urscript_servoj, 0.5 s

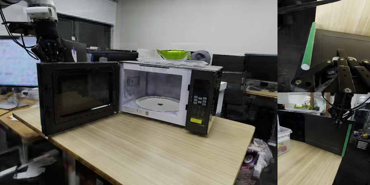R joints 11 -15 0 -136 -13 121 102, 456 45 222, 2 -21 -98, 99 13 0, 0. Camera 105 -600 311, 79 57 -23, 60 -80 5
servoj([0.1938, -0.2633, -0.0017, -2.3786, -0.2332, 2.1093, 1.7789])
rq_move(255)

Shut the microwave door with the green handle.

servoj([0.1883, -0.2994, -0.0639, -2.4236, -0.2634, 2.1433, 1.6693])
